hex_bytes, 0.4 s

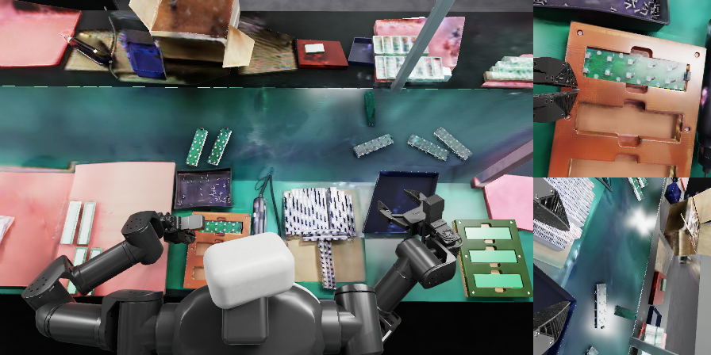R 396 1100 349, -33 56 76, 92 1 39, 92. L -285 1289 248, 25 97 1, 8 -1 -100, 4. Camera 1337, -1 94 35, 100 1 0

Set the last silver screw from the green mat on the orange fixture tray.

8008008008008008000007F77F981D7FF808817D10
